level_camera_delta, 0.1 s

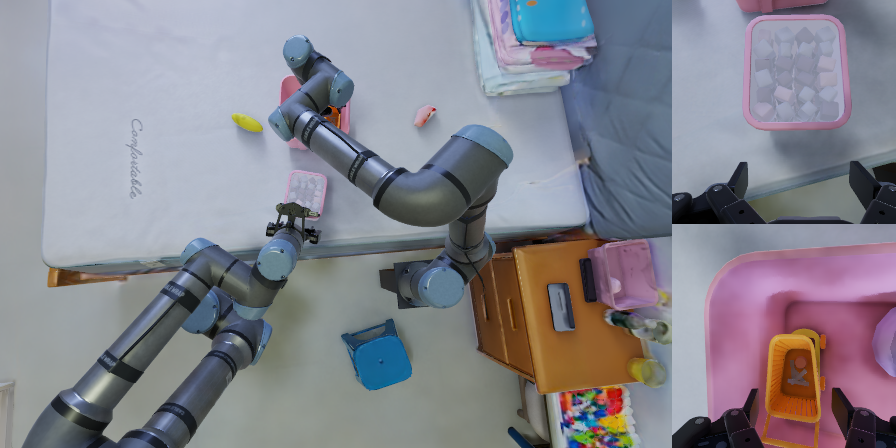R 22 980 520, 28 96 1, -96 28 -1, 66. L -76 920 118, 6 93 35, 99 0 -17, 88. Camera 1091, 4 99 14, 100 -4 0

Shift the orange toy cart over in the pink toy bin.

R506518500500500500499 L500500500500500500500
